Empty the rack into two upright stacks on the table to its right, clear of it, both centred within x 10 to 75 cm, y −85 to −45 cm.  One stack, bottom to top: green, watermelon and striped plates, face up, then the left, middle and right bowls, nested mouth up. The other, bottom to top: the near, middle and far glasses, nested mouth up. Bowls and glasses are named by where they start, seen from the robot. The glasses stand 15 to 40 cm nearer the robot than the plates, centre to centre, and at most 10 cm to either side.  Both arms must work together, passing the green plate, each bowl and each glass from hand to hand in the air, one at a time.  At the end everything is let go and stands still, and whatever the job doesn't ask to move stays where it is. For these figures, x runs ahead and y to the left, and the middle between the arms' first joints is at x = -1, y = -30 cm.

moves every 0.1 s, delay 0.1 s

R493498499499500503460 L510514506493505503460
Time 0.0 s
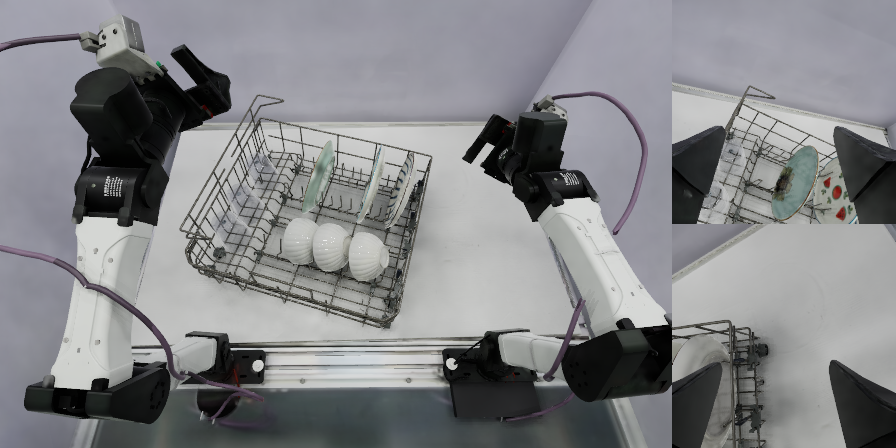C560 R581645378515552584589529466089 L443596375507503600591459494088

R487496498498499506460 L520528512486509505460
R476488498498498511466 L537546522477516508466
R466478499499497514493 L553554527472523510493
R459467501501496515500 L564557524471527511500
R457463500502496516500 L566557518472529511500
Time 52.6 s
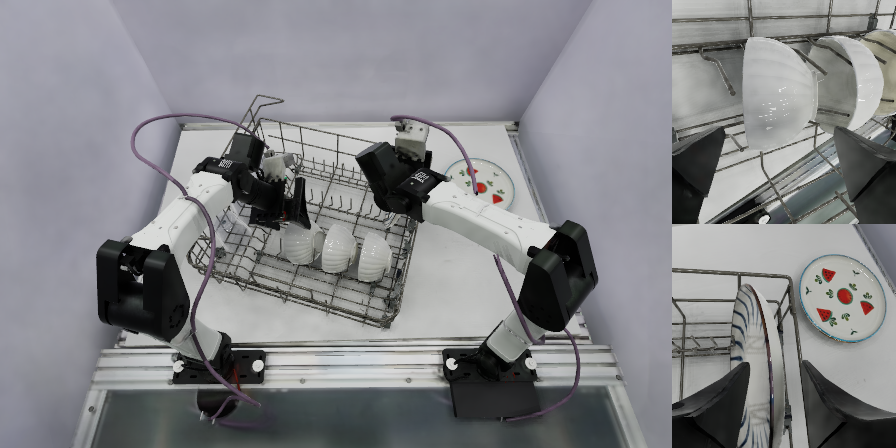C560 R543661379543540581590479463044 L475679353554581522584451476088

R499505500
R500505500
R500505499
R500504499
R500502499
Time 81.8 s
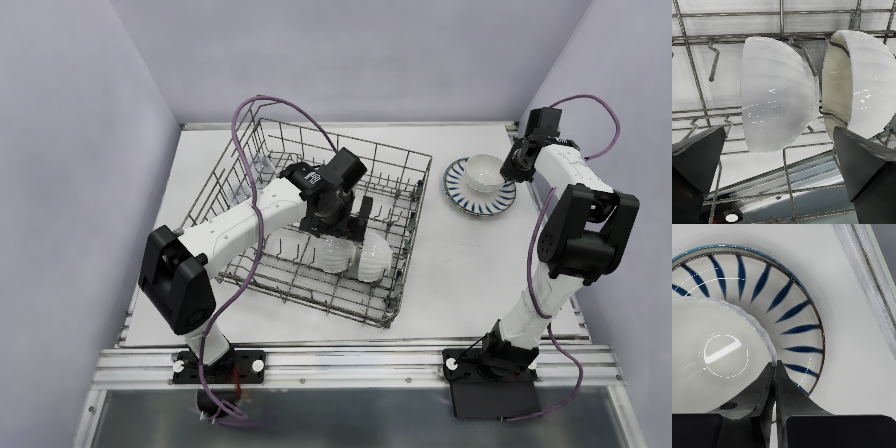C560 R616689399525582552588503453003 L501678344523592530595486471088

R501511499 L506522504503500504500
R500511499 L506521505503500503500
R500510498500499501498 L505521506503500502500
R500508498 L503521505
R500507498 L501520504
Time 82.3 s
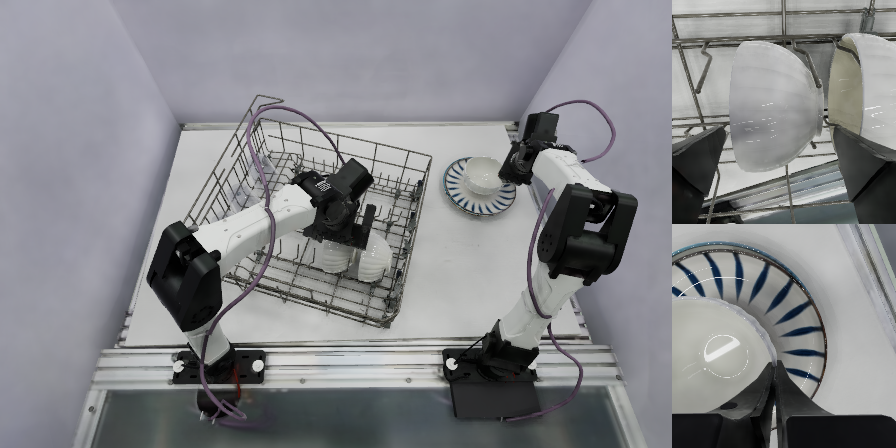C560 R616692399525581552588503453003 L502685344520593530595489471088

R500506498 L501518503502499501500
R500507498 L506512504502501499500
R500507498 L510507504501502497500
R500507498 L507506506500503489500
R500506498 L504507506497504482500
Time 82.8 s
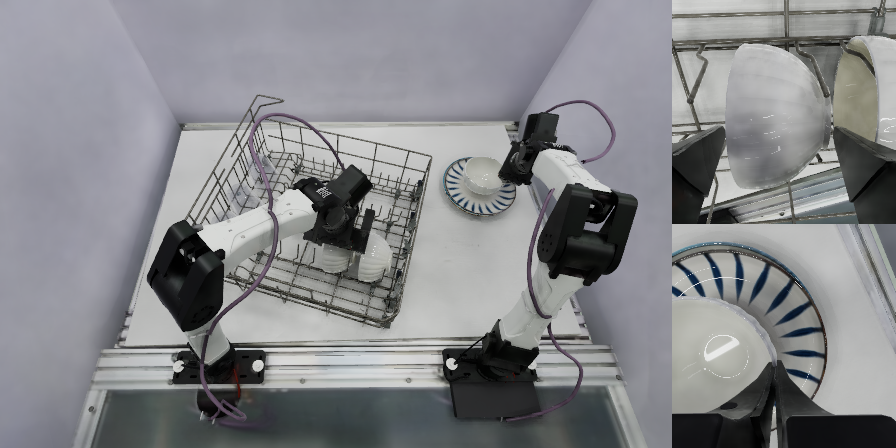C560 R616692399525581553588503453003 L502688344520593531595489471088

R500504498 L498506506495504478500
R499502499 L497496509496503475500
R499502499 L494492508498501477500
R499502499 L488496507499499481500
R500501498 L491498506500500487500
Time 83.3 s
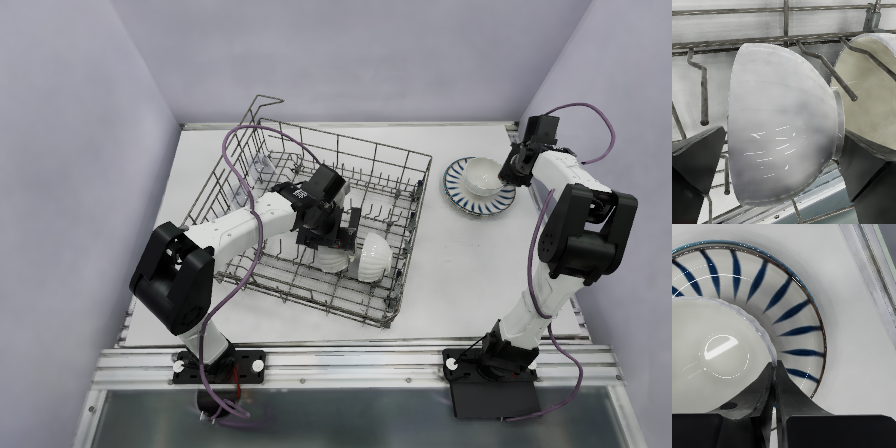C560 R616693399524581553588504453003 L499692344539589522591467474088

R500501498 L495498506501501492500
R500501498 L497499505502501497500
R500501498 L497500505503501499500
R500501498 L496501505503501500500
R500501498 L496501505503501500500
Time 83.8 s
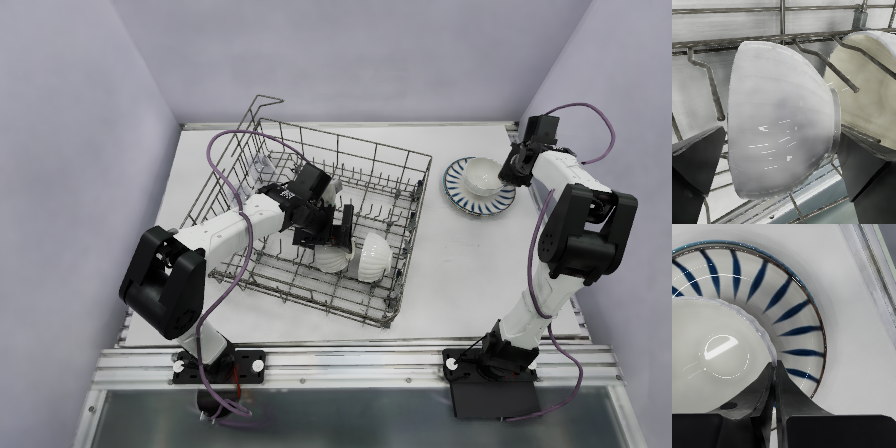C560 R616693399524581553588504453003 L499691344546586521588459475088

R500501498 L496501505
L496501505
R500501498 L496501505
R500501498 L496502505
L496502505
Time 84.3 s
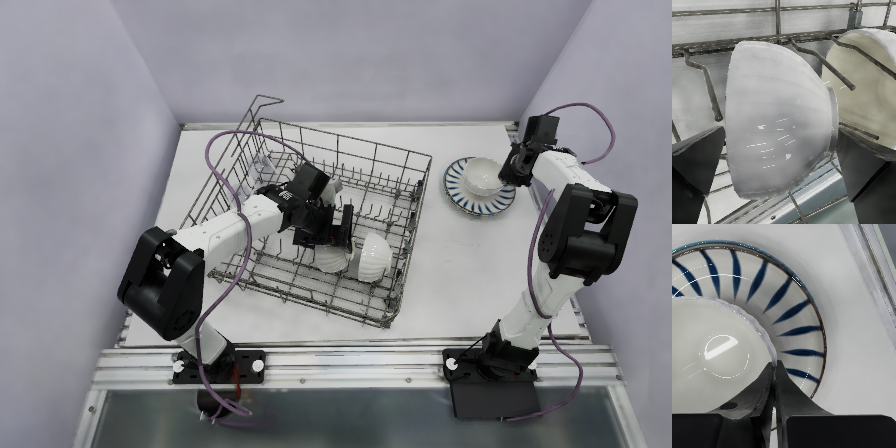C560 R616693399524581553588504453003 L499691344548585520586457473087

L496502504
L497502504
R500501498499500500524 L497502504501499502494
R499501498499500500524 L497502503501498502494
R499501497498500501521 L501500502501498502460
R499501496 L505499498500497502460
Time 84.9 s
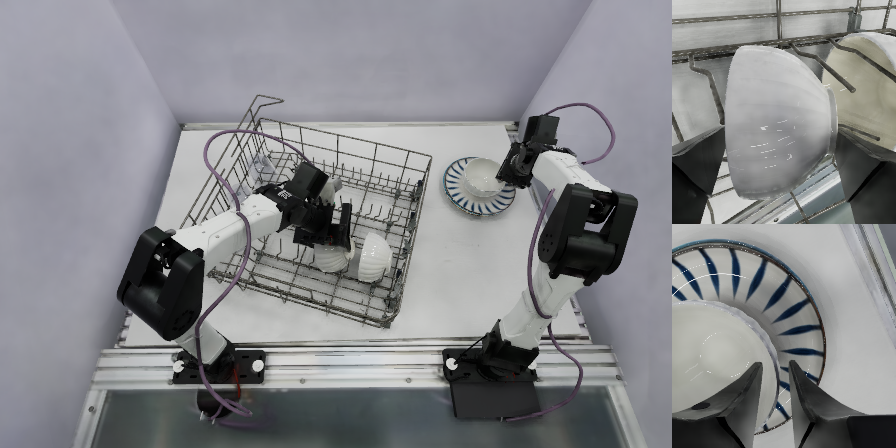C560 R616693399524581553588504453025 L499691345550584521586457472079

R498495494497500501500 L505499497499497503460
R497489493497500501500 L502500498499497504460
R492477492496498503500 L504496497498498501460
R487463495497497505500 L506492497497499498460
R472450496499492509510 L507487498496499493490
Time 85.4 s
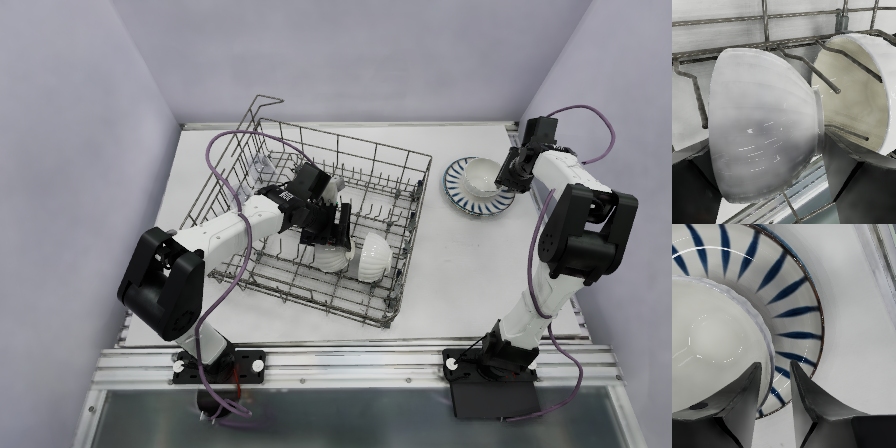C560 R615694395521586546589503454025 L501690345551583521585455472065

R457446494500488514510 L508481498495500488490
R438447484498483519508 L508478498494500482490
R425446478497480522500 L508475498494501479490
R418444473496478524500 L509474498495501476490
R417443468496478525500 L510472498496502475490
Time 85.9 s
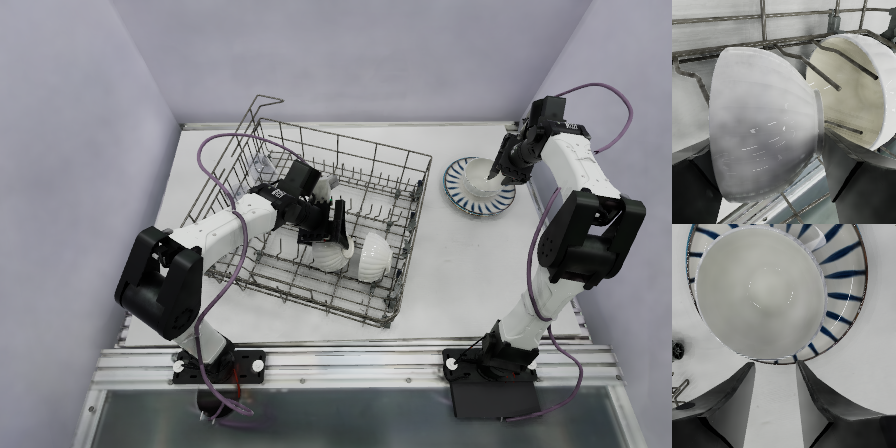C560 R601680391500590544592517465035 L500689345559579517580445476064

R422443462495479525500 L510473499496502475490
R425442457494480525500 L510473499496502475490
R429441454495481524500 L508478498496501480490
R432439453496482523500 L505485497496501484490
R446446462499485517500 L505489497497501489490
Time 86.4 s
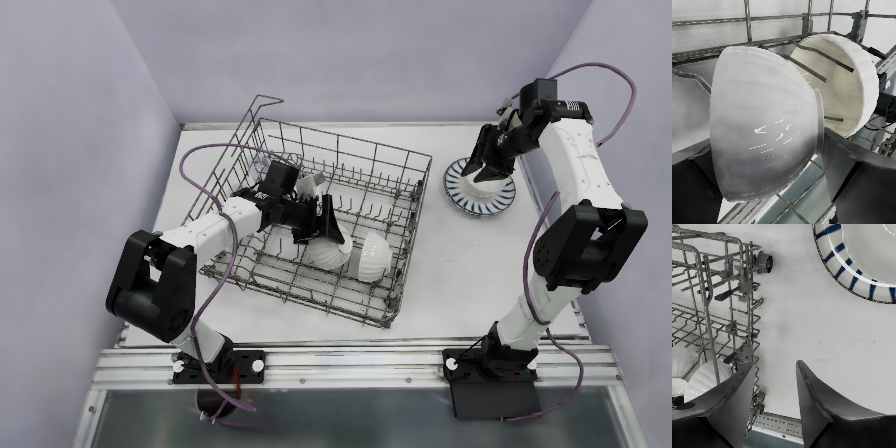C560 R576663380466588533590541483035 L498686346573566516568429480063

R459453473502488512500 L506491497497501492490
R475466484503492508500 L506492496497501495490
R484477489503495505500 L506493496497500496490
R490483493503497504500 L506493497497500496490
R491484495503498503500 L506493496497500496490
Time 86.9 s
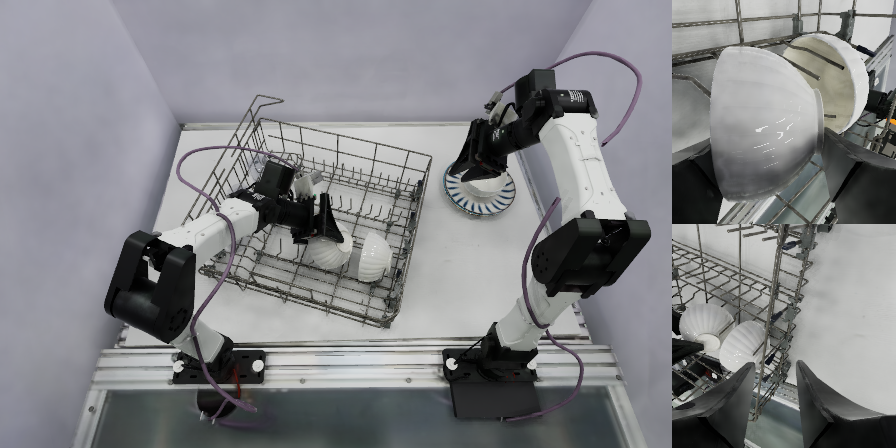C560 R566654373454584528586550491035 L498685346576563515564426480063

R492484495504498502500 L505494497497500496490
R492485495504498502500 L505494497498501496490
R493485496504498502500 L505494496498501497490
R494488498503498502500 L505494496499502497490
R497494500 L505494496499502497490
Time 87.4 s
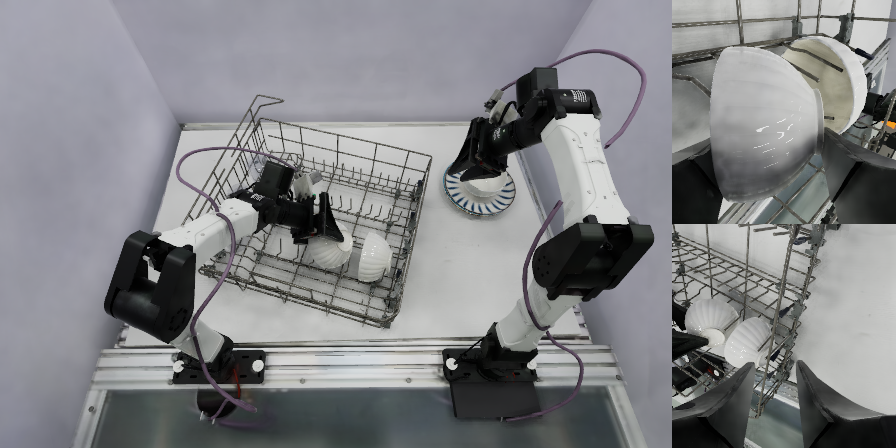C560 R564650372452583529585552494035 L499685346577562515564425482063

L504494496499502497490
R500504501 L504495496499502497490
R501504501 L504495497500502497490
R501504501 L504495497500502498490
R501504501 L503496498
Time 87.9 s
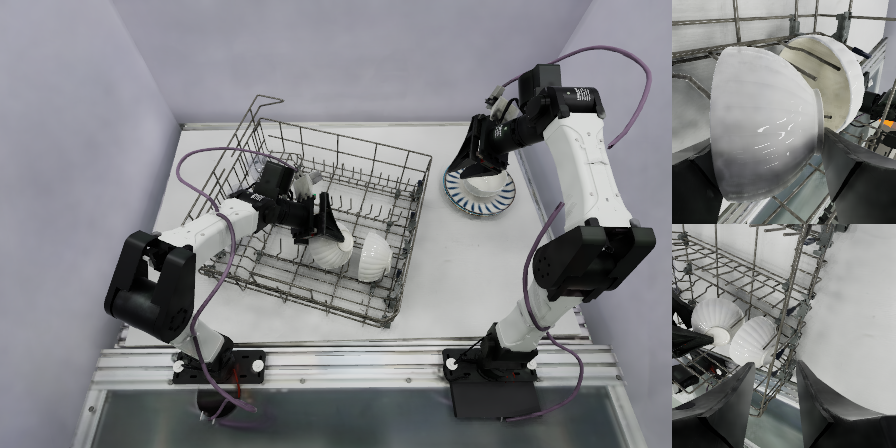C560 R564649371451582530585553495035 L499685346577562515563424483063

R501504501 L502497499
R500504501 L501497500
R500504501 L500498500
R500503501
R501503501
R500503501
R500503501
R500503501
R500502501
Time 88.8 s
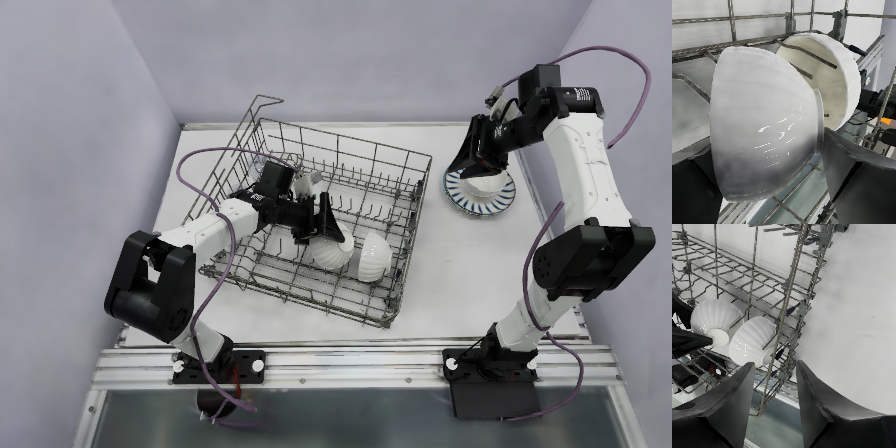C560 R564649372451582530585553495035 L499684346578561514562424483063

hold
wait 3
L501497500499501496490
L501494499498501492490
L500491498497501490490
L498490497495501489490
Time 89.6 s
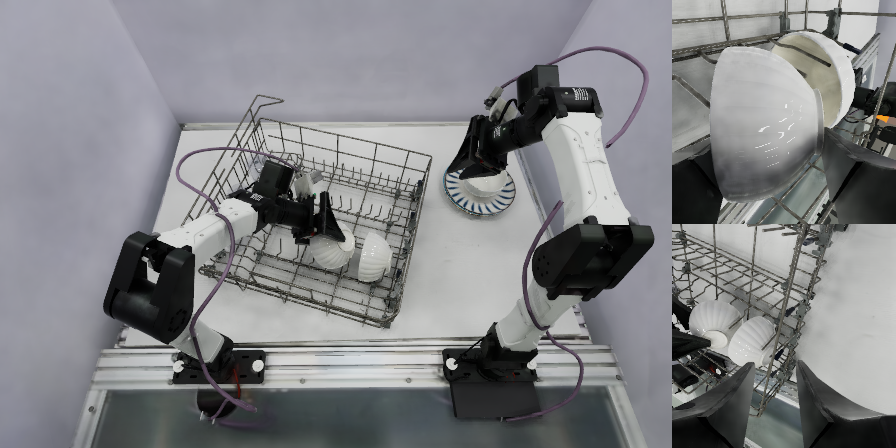C560 R564649372451582529585553495035 L500683345580558513560422482063

L494489495494500491490
L494487493493500493490
L493482491495500500490
L492478489495501506490
L492470489503505511490
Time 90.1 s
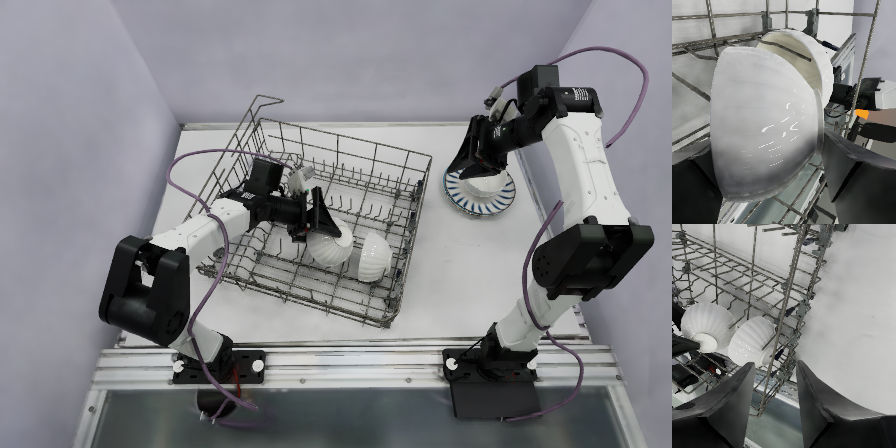C560 R564649372451582529585553495035 L498678345584553512554417486063

L492463493513509514490
L490465489527516515490
L489470481536523516490
R496500499500499500500 L488477476543529516490
R492500498500498500500 L486481478547532516490
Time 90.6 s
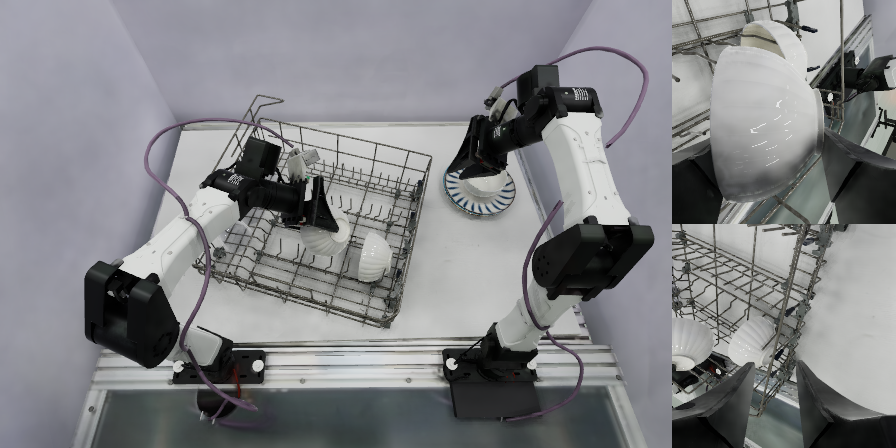C560 R564649372451582529585553495035 L496663342581557514557429459063

R483500495500495500500 L490485489550532515490
R477500493500493500500 L495489499552531515490
R473500491500492500500 L506496511553531515490
R473500490500492500500 L514501519553530515490
R474500489500492500500 L520505525554530515490
